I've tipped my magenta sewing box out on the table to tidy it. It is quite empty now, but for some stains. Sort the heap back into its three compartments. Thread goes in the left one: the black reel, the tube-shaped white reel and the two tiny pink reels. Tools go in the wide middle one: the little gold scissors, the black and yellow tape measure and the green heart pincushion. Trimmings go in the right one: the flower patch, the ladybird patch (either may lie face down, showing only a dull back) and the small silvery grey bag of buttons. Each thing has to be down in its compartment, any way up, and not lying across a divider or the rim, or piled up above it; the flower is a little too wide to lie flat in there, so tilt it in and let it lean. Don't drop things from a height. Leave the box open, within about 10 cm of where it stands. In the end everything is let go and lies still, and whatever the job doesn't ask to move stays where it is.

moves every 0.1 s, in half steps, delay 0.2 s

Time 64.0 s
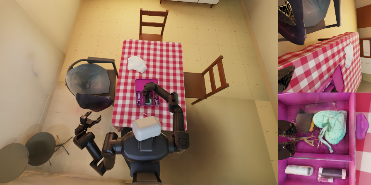C571 R523838361499600509400499495009e572734305 L400790303531558575593499462093e434771194

R500438498
R498410488
R498400472500504502500
R494434430494512503500
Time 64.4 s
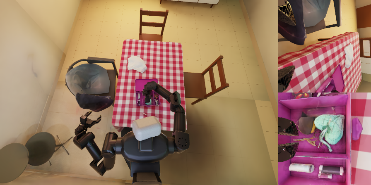C571 R523828359500600509400501496015e579733304 L400790303531558575593499462093e434771194

R492470396492518501500e578534466
R494500367488516502500e572554455
R490508364489518506500
R493514370492520503500
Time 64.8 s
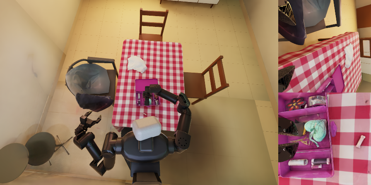C571 R523819341501600504400501509015e593735300 L400790303531558575593499462093e434771194

R493520370496518501500
R494522392498514500500
R497522410496510503500
R501514453
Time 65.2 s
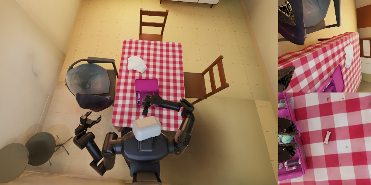C571 R522822317500600501403500523015e602742292 L400790303531558575593499462093e434771194

R503506481
hold
hold
hold
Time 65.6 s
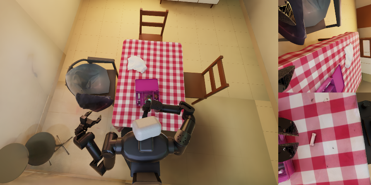C571 R522824311500600500403500525015e604746288 L400790303531558575593499462093e434771194

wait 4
R496514486502514500536
R492528473502526500536
R488546457498528498527
R488552457498528500510
R491552469496514501500
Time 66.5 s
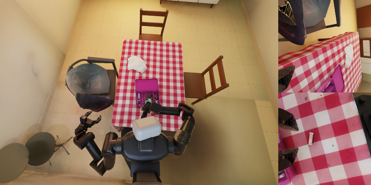C571 R521829309500600502409499541048e603750286 L400790303531558575593499462093e434771194

R495550482
R500536498
R501526496
R498512498
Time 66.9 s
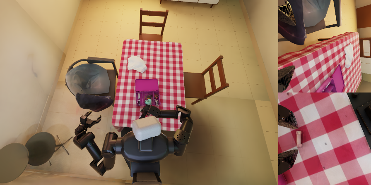C571 R520838305500600500412500547050e601755284 L400790303531558575593499462093e434771194

R497506496
hold
hold
hold
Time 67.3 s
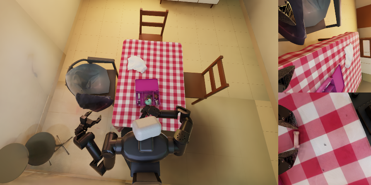C571 R520840305500600500412500547050e600755283 L400790303531558575593499462093e434771194

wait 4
R500500500500502500470
R500500500500502500470
R500498500500500500478
R500498500500500500483
R500468502500500500483
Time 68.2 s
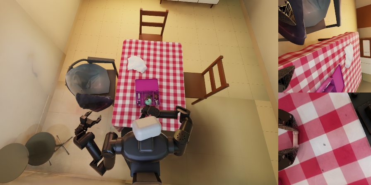C571 R520840305500600500412500547039e600755284 L400790303531558575593499462093e434771194

R498436502500502500483
R497416519
R498410529
R500444524
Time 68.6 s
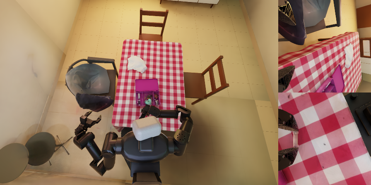C571 R520830305501600499412501547039e601753285 L400790303531558575593499462093e434771194

R500480512e504482512
Re503488506
R504498501
hold
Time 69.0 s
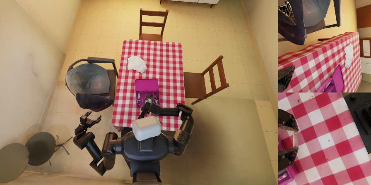C571 R519823308500600500412500547039e602750287 L400790303531558575593499462093e434771194

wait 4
R494494527500520500490
R488486554500542500490
R478480582502560502490
R474482595500570502490
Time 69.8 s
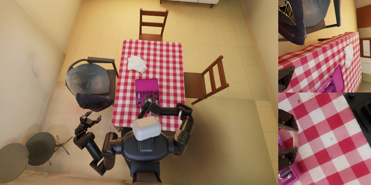C571 R519821315500600500424500565039e596750290 L400790303531558575593499462093e434771194

R471486603500572500490e421488540
R470492610500572500490e412478544
R471496618502572500490
R471502618502574500490
